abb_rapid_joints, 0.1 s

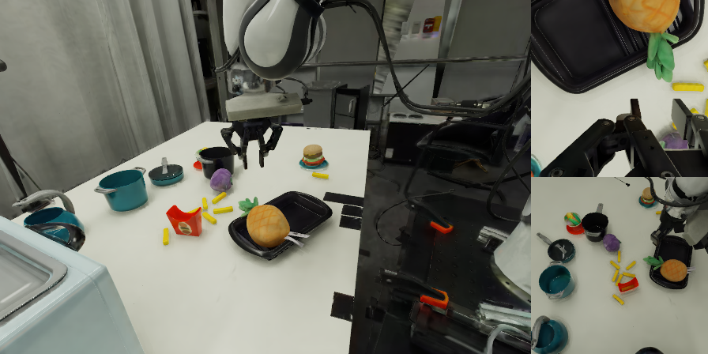R joints 13 11 -8 -134 -5 151 51, 539 45 152, 9 -6 -99, 66 75 1, 35. Camera 183 480 407, 53 -71 -47, -82 -57 -6
MoveAbsJ [13.2,11.4,-7.6,-133.9,-5.2,150.5,51.5], vmax, fine, tool0;
g_MoveTo 35.2;

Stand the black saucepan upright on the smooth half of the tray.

MoveAbsJ [11.3,19.5,-8.4,-123.2,0.2,146.8,56.5], vmax, fine, tool0;
g_MoveTo 32.1;
